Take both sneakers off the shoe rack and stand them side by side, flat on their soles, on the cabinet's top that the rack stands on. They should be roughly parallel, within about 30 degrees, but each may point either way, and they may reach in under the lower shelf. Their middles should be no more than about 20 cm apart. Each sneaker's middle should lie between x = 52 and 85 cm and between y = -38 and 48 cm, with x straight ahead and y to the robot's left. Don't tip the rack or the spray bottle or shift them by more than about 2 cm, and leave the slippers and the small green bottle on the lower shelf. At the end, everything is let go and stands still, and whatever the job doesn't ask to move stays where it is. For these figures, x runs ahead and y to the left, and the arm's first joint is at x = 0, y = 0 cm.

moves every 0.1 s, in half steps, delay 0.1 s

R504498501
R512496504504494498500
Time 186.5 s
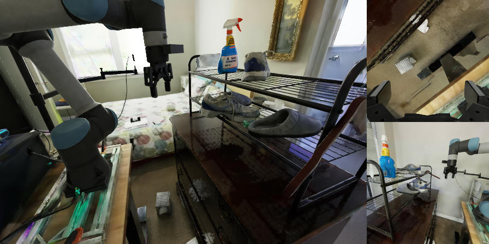C525 R477536385499600500459500409085

R526492509507486498500
R540486513512478494500
R553480516513474493500
R564476519516468489500
R576472523518462486500
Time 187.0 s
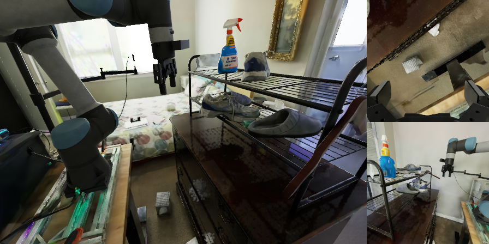C525 R485533388502600508472508404085

R586468523521458483500
R596466523520454480500
R603462520520452477500
R607460518519450472500
R612458515519448469500
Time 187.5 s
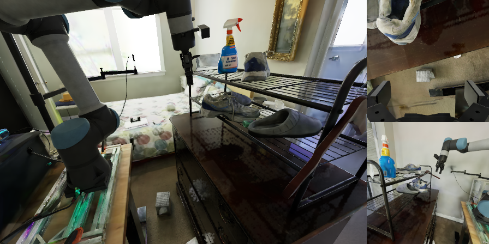C525 R506524393512596526510525404085

R613458513518448466500
R614456509515448464500
R612456505515450461500
R607456501512452458500
R602458498512456458500
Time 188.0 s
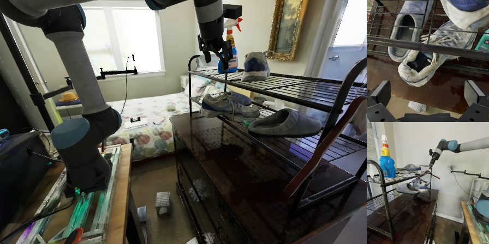C525 R530515396523587543551527418085

R596462496509458459500
R590466494508462460500
R580468493505466461500
R570470491504470465500
R558476489503474470500
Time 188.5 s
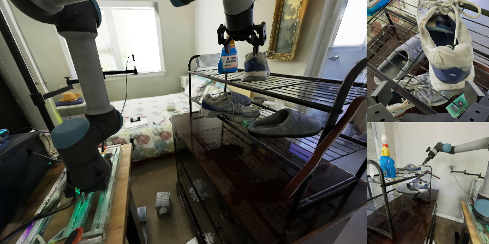C525 R553505395534573559582508444085

R548482489504480475500
R533488493502486481500
R521494496501492488500
R510500497
R504502498
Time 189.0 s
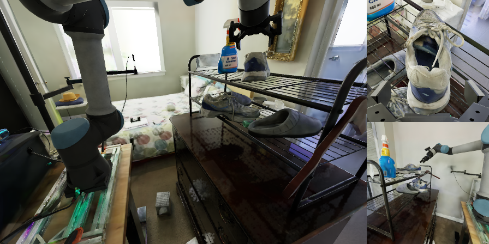C525 R561500393537566565589494455085

R501504498
R501504498
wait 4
R504510505499500502500
R507520513499498502500
R511526518496496502500
R509522517
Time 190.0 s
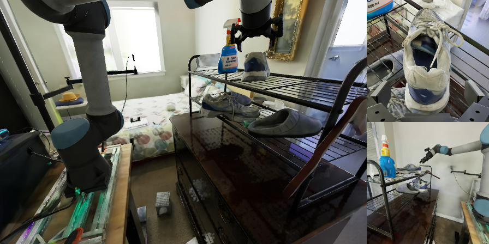C525 R563503394537567565589494456085

R509522517
R509522517497498500500
R510526520497496500500
R508522516
R509520517
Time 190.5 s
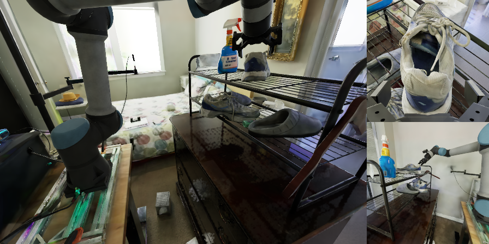C525 R565508398535568564590494458085

R510520520
R510524523
R508520519499498502500
R508522519
R510522520
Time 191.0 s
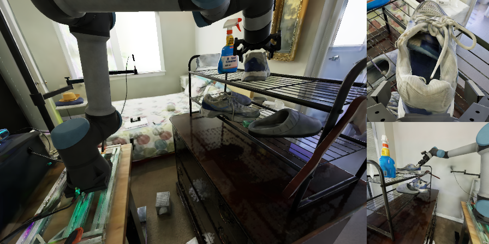C525 R567512402534568564591493459085

R510524523
R508520519
R503516515
R503512510
R501510508499500502460
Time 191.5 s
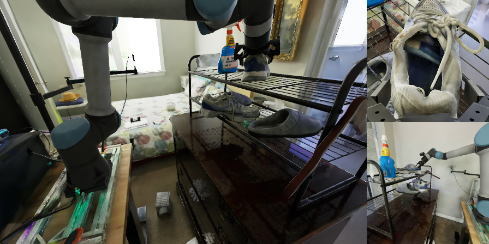C525 R569516406534569564591493459085

R501508506499500502460
R499504504500500500460
R499504502500500500460
R499504502500500500460
R499506502499500502460
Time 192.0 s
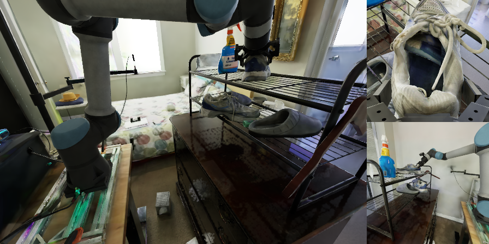C525 R570516406534568564591493459081

R498490503
R499478502
R491460488
R485448473
R477442455
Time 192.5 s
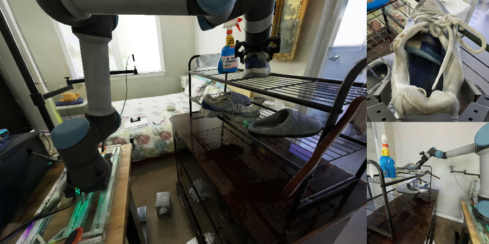C525 R569512405533569564591494459081

R474442448
R482460464
R493478487
R499490502
R499490502
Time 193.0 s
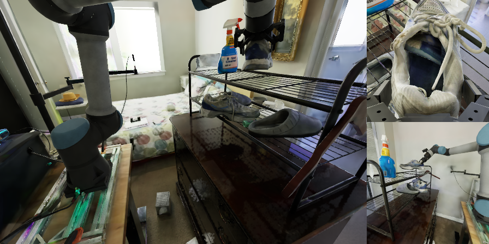C525 R565505397533569564591494459081

R499492502
R499492502
R499492502
R499494502
hold
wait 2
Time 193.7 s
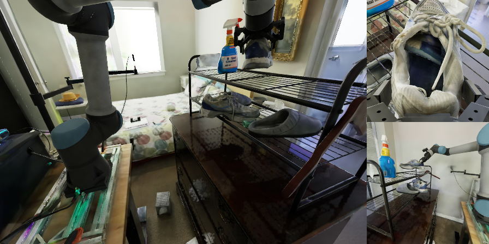C525 R565504397534569564591494459081

hold
R495494496
R481476483500506500490
R459452464502512501490
R434428445503518500490
R410412434503522500490
R385400427501526498490
R364396431502530501490
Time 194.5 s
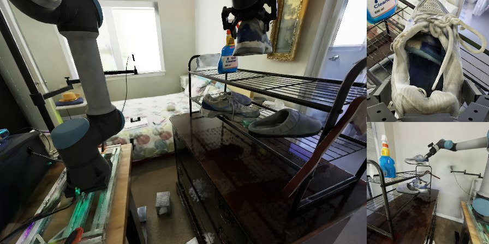C525 R552489387542568560586493449081

R344400441503534500490
R329410457503538500490
R320424476503540500490
R317440496503542500490
R323464518504542498490
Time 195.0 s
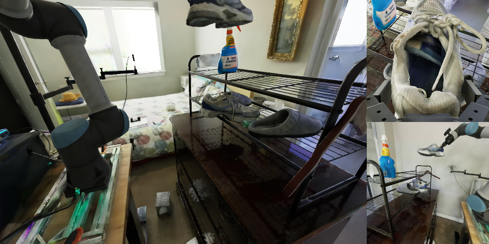C525 R514467377558567547568494427081

R332486538504542498490
R351510557504542498490
R371532570503542500490
R393552577504542498490
R416566577504538498490
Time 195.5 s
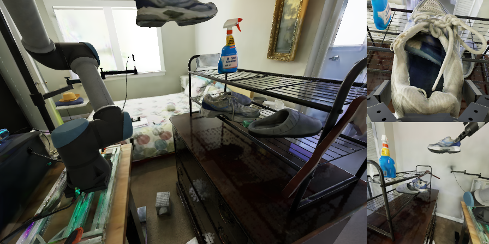C525 R478466389572564527539494408081

R439576574504536498490
R461582568503532500490
R478582559503530500490
R489576547501526498490
R496566535501522498490
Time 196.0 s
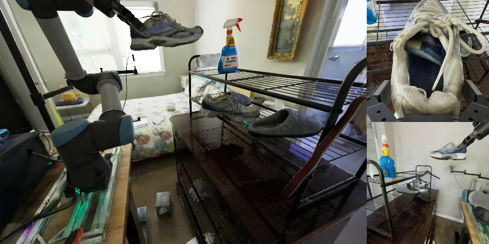C525 R466483406577563508514495401081

R500552523503516500490
R502534511503508500490
R500516503
R501506498
R502502497
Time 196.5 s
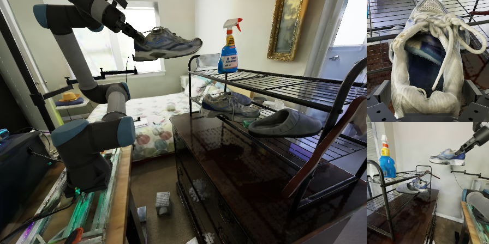C525 R466491410578562501505495400081

R502502497
R501502496
hold
hold
hold
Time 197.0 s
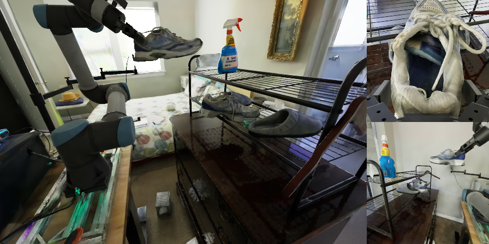C525 R466492410578562501505496400081

hold
R502492491
R507472470506500502490
R515446441510498503490
R528424408516496505490
R543416382518496506490
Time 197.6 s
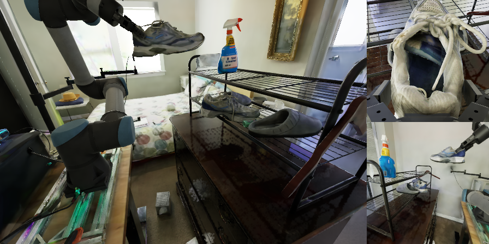C525 R468485403578563505506500400081

R560420362520496507490
R577434353518496509490
R591454351518496509490
R600476362518496509490
R595492382515496507490
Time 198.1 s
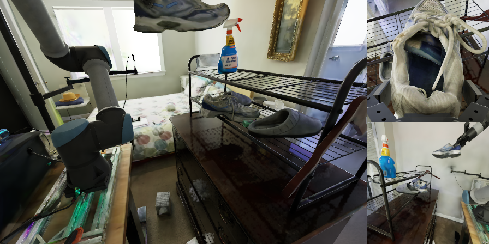C525 R484471371573566517508516402081

R580502412511496506490
R554504446506498505490
R524500478
R505498496
R499496502
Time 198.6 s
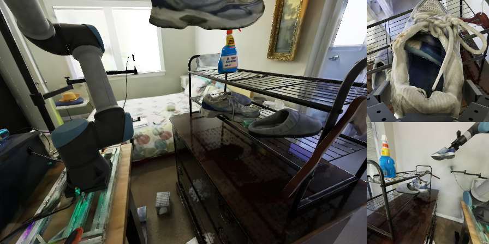C525 R498471356570568523509524403081

R499496502
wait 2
R500502503
R503512510496500505490
R504526521493498512490
R507540530490498520490
R512548537487500523490
R520552543483502522490
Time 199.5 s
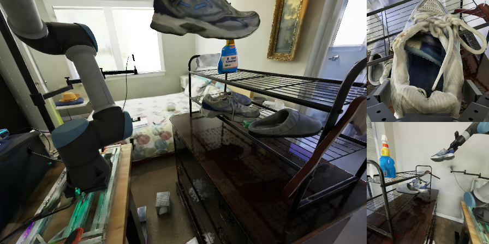C525 R499476360564574520508519402081

R527548551479504517490
R532544557477506513490
R534534564476510505490
R537524571478512499490
R533514578482514491490
